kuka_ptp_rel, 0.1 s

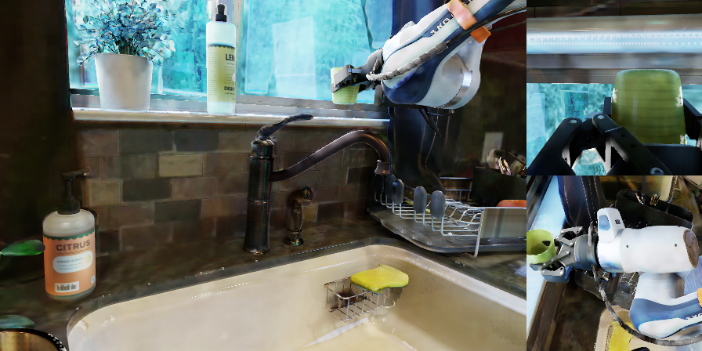R joints -8 15 2 -116 3 202 -4, 784 -83 352, 93 -10 -35, 11 99 0, 67. Camera 124 583 296, 82 -54 -19, -54 -84 6

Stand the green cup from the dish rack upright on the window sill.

PTP_REL {A1 -0.17, A2 0.71, A3 0.21, A4 0.66, A5 -0.21, A6 0.11, A7 0.04}
GRIP(27.0)
